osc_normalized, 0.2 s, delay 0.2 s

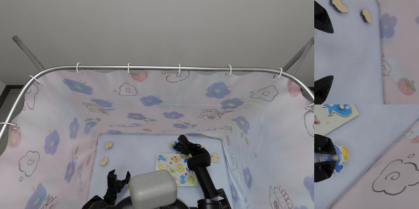R 439 -159 50, 37 46 -81, 78 -62 0, 12. L 251 230 88, 76 -8 -64, -10 -99 0, 88. Camera 77 -24 1343, 49 1 -87, 1 -100 0

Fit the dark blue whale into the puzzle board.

[-0.015, -0.081, 0.024, 0.081, -0.098, -0.185, 1.00, 0.000, 0.000, 0.000, 0.000, 0.000, 0.000, -0.90]
